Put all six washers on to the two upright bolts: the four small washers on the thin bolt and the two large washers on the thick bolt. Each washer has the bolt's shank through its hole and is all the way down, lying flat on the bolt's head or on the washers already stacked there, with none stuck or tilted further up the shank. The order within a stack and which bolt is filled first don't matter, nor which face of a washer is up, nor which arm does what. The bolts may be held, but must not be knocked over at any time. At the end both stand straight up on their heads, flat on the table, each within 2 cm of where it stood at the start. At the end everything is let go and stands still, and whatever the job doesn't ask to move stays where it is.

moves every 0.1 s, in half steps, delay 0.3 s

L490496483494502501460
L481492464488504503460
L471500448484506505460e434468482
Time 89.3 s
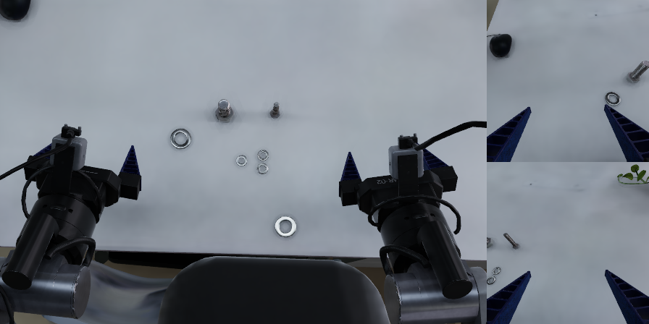C579 R554755304490558581599499513104e563713183 L445756308514557581598502482104e429713187

L468512441480506504461e426460481
L473514446482508504473
L476528456484506503489
L478546458480506506500
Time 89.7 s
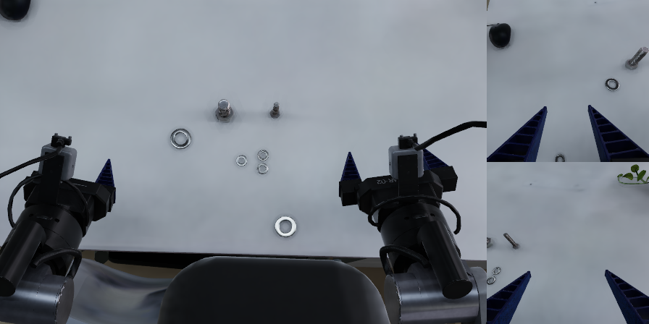C579 R554755304490558581599499513104e563713183 L441756300515565574598502478051e422709184

L478552458480506506500
L486532475488504503500
L488528481490504503500
L490530483490504503500
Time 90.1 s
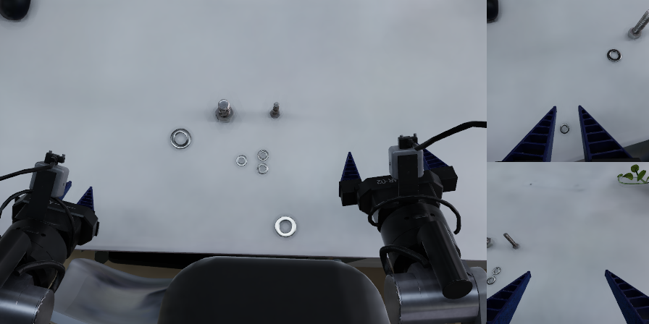C579 R554755304490558581599499513104e563713183 L436763290517575564596501473033e413704183

L490530483490504503500
L495524486492504501500
L495518490494502501500
L497516492494502501500
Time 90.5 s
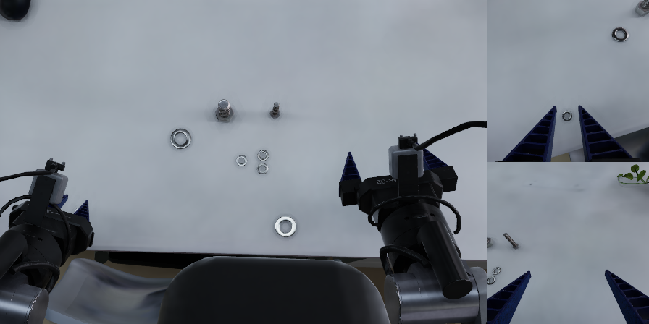C579 R554755304490558581599499513104e563713183 L433769286517580558596501471033e410703183

L499514492
L497512492496502500500
L497512492
L497512492496502502500
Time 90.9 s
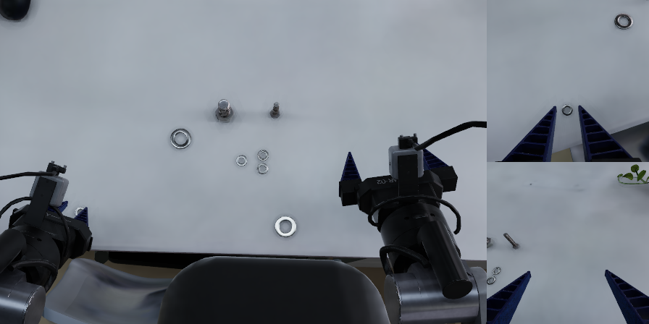C579 R554755304490558581599499513104e563713183 L433772284517582555595500469033e409703184

L499510494
L500504498
hold
hold
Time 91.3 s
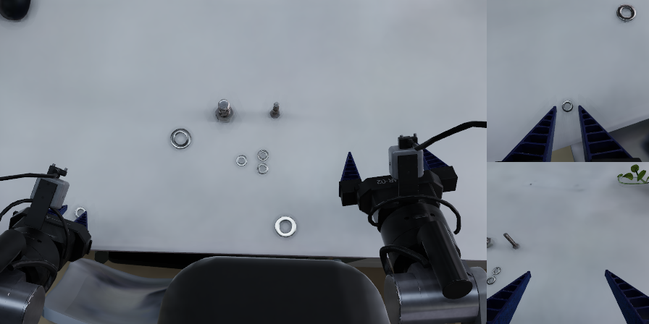C579 R554755304490558581599499513104e563713183 L432775283517583552595500468033e408703185

hold
L500508500
L500516500
L500530500
L500536500
L500524498
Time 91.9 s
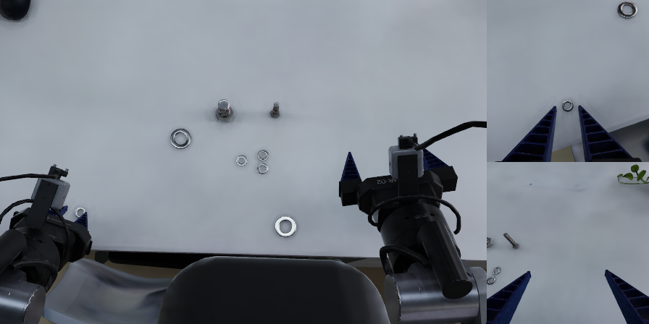C579 R554755304490558581599499513104e563713183 L432776283517584552595501468033e408703185

L500514498
L502510500
L502510500
L502506500
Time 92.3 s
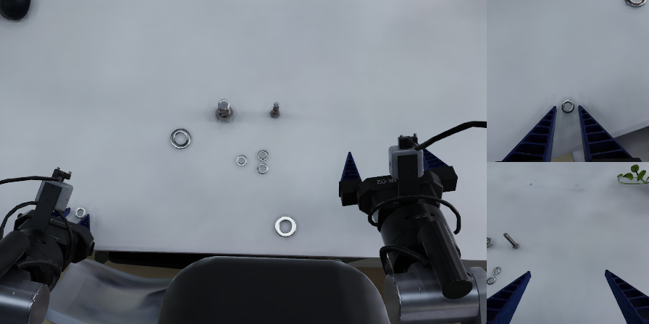C579 R554755304490558581599499513104e563713183 L431781283517584552595500468033e409704186

L500504500
hold
L500502498498500500478
L500502498498500500478
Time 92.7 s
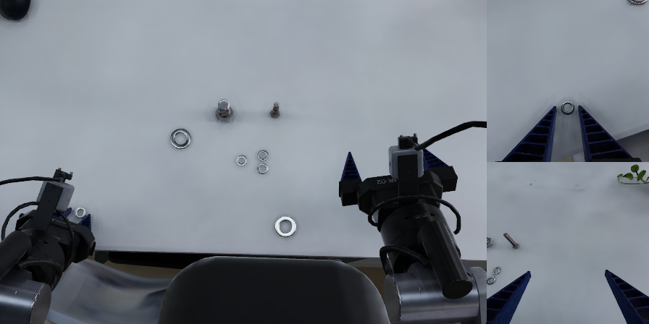C579 R554755304490558581599499513104e563713183 L432783283517584552595501468033e410704186

L500502498498500500488
L500502498498500500493
L500502498500500500493
L500502498500500500493
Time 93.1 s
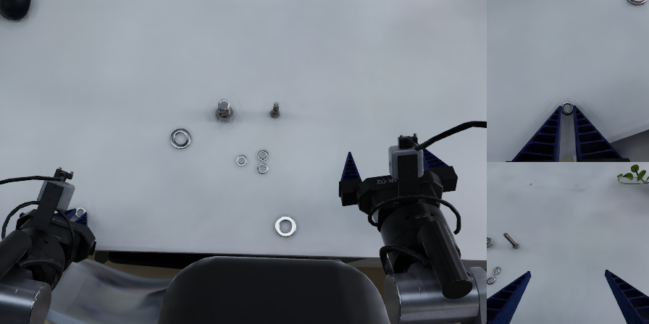C579 R554755304490558581599499513104e563713183 L432783283517584552595500468018e410705186

L500496498
L500490498
L500472500
L498456504
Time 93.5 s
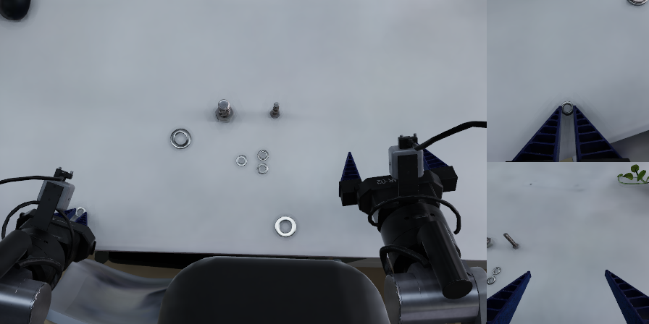C579 R554755304490558581599499513104e563713183 L432783283517584552595500468018e409704186

L498468504
L500486504
L500496502
L500496504
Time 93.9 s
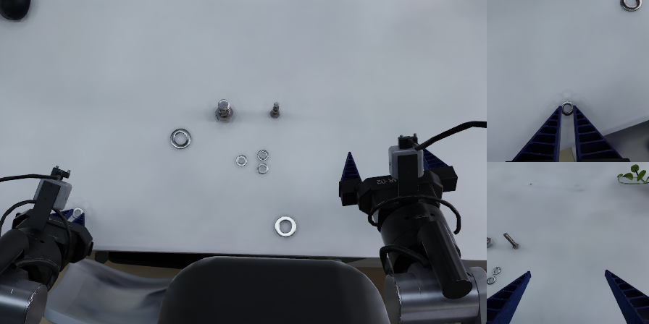C579 R554755304490558581599499513104e563713183 L432778282517584551595500468018e408703186

L500496504
L500496504
L500496502
hold
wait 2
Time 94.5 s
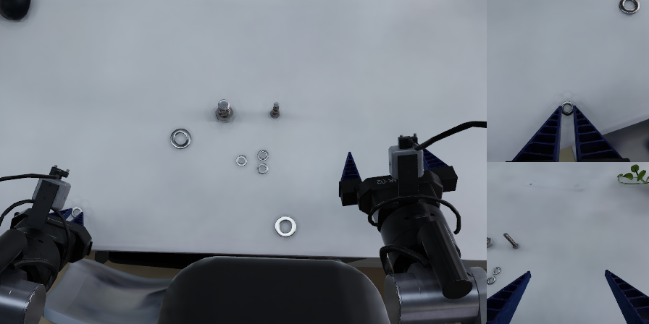C579 R554755304490558581599499513104e563713183 L432777283517584551595500468018e408703185

hold
L517490508500504500490
L534478517500510500490
L559462531500520498504
L572454537500524500500
L572458541502524500490
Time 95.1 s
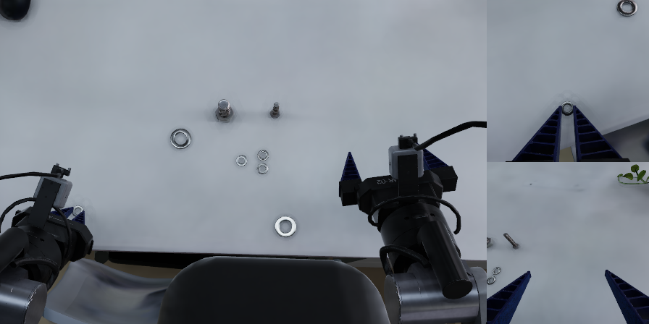C579 R554755304490558581599499513104e563713183 L433775283518584551594500466018e408704187

L566470538502522500490
L557478533500518500504
L559484533500518500500
L563488532500520500490
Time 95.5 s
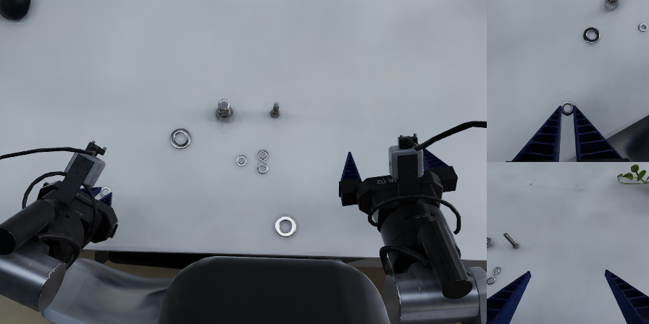C579 R554755304490558581599499513104e563713183 L447768291526584548588500452018e406708198

L563490530500520500490
L563492532500518500504
L565498534500518500500
L563500532500518500490
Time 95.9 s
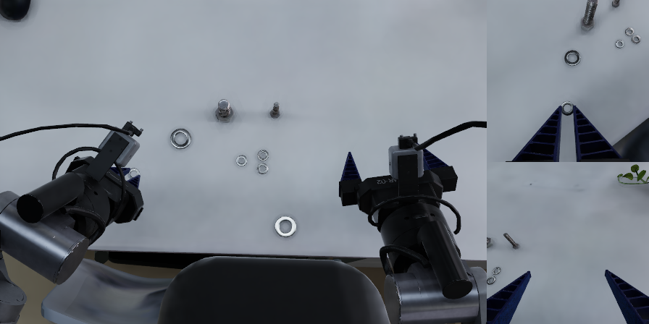C579 R554755304490558581599499513104e563713183 L459764297532584544581500441018e408713212

L563500530500520500490
L565500532500520500504
L563502532500518500500
L563502532500518500490
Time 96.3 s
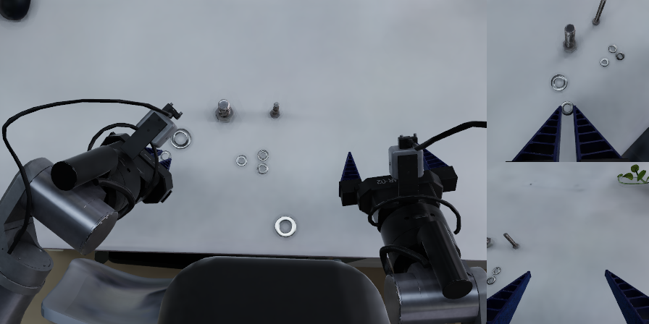C579 R554755304490558581599499513104e563713183 L471763304537584539572500431018e412715225

L563502532500520500490
L561502532500518500504
L561502532498518500500
L563500532498520500490
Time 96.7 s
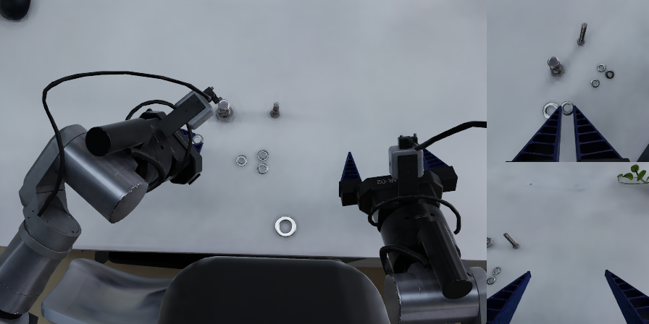C579 R554755304490558581599499513104e563713183 L484763311543584534562500422018e419716237

L557500531500516502490
L534502519500510502504
L529504513500510500500
L529506513500510500490
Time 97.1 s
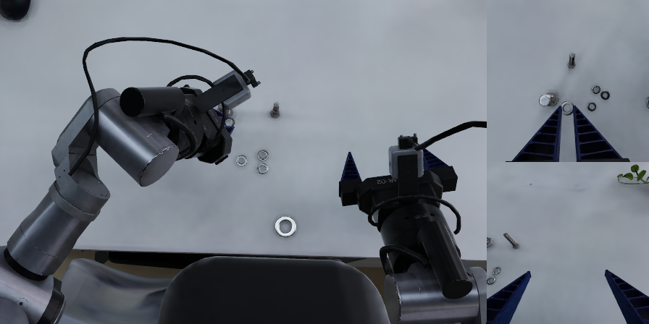C579 R554755304490558581599499513104e563713183 L497763317547584528552500414018e426714248

L529504513500508500490e509484531
L523504512500506500504e503482530
L517504510500506502500
L515504505500506502490
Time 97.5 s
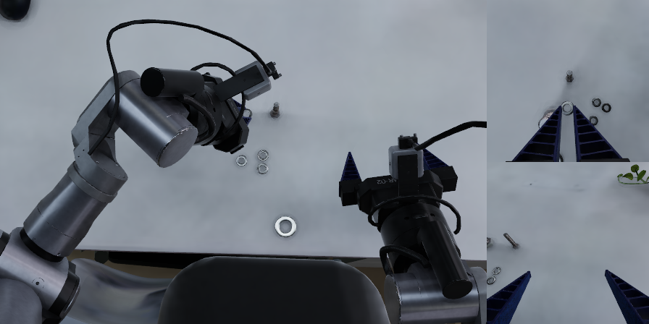C579 R554755304490558581599499513104e563713183 L504764321549584525546500411018e431712254

L515502505
L513502505500504500504
L513502505
L513502505500504500490e500486518
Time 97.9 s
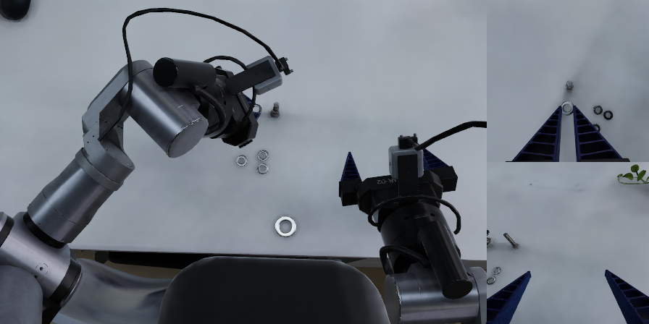C579 R554755304490558581599499513104e563713183 L507764323549584523543500410018e432710259

L510502503e496486518
L500502502500502502504
hold
L500502500500500502490
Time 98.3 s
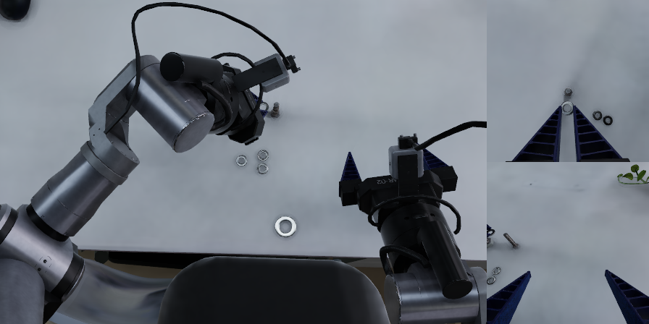C579 R554755304490558581599499513104e563713183 L510764324551583522540500409018e433709261

hold
L500502498500502500504
hold
L508502503500500500490
